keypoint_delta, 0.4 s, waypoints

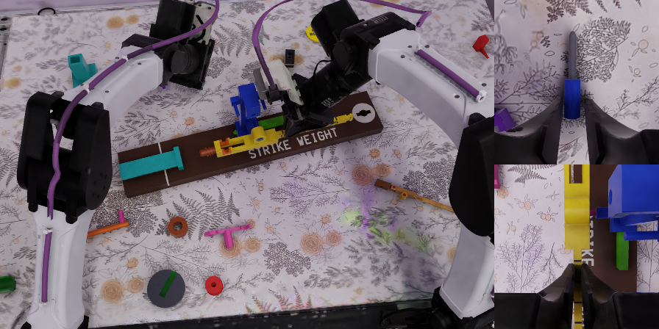R 65 702 393, -68 71 -18, -26 0 97, 8. L -115 795 573, 21 79 57, 94 0 -34, 21. Camera 813, -1 91 42, 100 1 0

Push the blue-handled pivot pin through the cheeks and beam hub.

R500500500498500508502500492 L500501501482498508521498494
